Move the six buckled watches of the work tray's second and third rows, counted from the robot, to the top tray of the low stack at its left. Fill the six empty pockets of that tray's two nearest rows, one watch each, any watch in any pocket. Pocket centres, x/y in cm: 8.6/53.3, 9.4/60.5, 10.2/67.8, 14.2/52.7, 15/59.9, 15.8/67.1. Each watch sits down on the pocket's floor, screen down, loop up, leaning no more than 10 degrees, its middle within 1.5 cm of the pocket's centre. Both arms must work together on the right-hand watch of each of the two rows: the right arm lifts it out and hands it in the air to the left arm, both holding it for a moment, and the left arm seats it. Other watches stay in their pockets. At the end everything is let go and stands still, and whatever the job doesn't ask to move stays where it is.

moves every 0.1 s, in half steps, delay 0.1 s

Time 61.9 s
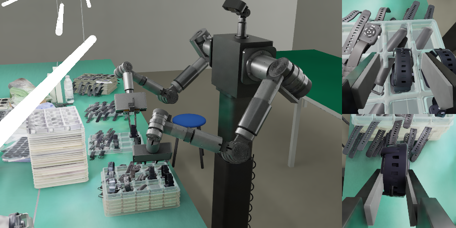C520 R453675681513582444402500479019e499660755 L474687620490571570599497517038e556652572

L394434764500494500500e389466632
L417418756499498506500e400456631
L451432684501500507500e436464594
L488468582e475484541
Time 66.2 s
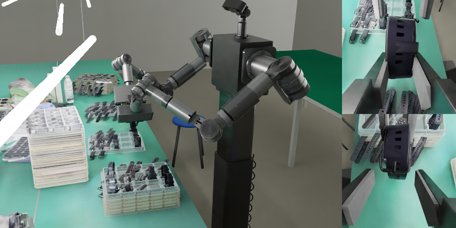C520 R453663680513582444402501478038e492654756 L456666667486570570598499521019e537640589

R497496501 L499494497
hold
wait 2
L505510465e512508483
L525534375502498496500e544528441
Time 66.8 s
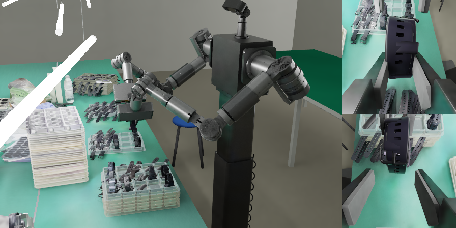C520 R453663680513582444402500479038e491654756 L458666661486570570598499520019e542642582

L555560273502496495500e586546396
L589568209502494496500e621550370
L618556204500492500500e638540371
L620536249497492501500e628522393
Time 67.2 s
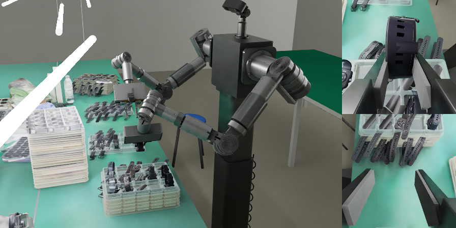C520 R453663680513582444402500479038e491654756 L474676612486569571598498521019e556647567

L587518337497496501500e586508433
L534506432e536500474
L505502485
hold
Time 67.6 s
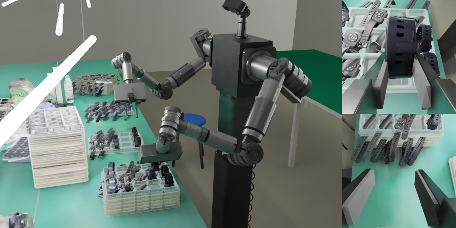C520 R453663680513582444402500479038e490654758 L485678592484570569597499523019e570649556

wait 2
R489514515e496506514
R458550549498498499500e487524549
R424598602495498496500e479542598
R401634655493500495500e480556640
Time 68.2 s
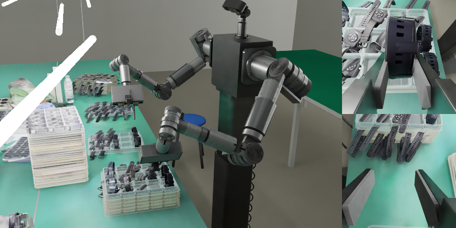C520 R442675694515579441403500476038e489659772 L485678592484570569597499523019e570649556

R396646695495504498500e489554663
R404644722496510498500e501546675
R423624718497512501500e511532662
R444596692498510504500e516520636
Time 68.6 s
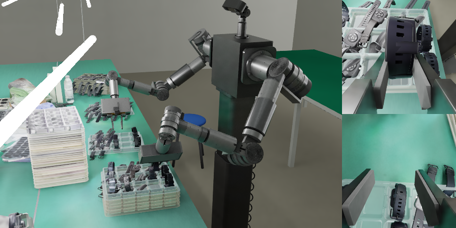C520 R426699730512577437402498479038e488667796 L485678592484570569597499523019e570649556

R469558629501508503500e514508587
R489524554e506502536
R499506513
hold
